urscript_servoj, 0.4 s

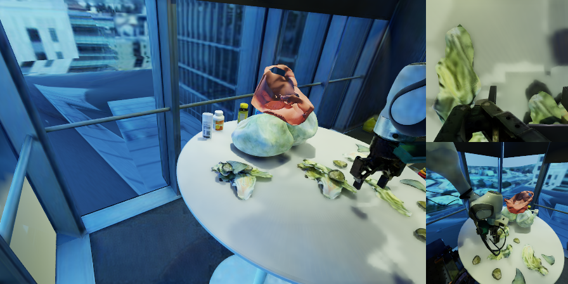R joints 5 18 -15 -141 12 154 5, 461 -103 54, -3 0 -100, 42 91 -1, 76. Camera 312 557 444, 73 -48 -48, -53 -85 5
servoj([0.0834, 0.3183, -0.2662, -2.4532, 0.2109, 2.6815, 0.0867])
rq_move(35)

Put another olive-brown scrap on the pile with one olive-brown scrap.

servoj([0.1370, 0.1280, -0.3526, -2.7363, 0.1771, 2.8088, 0.2729])
rq_move(38)
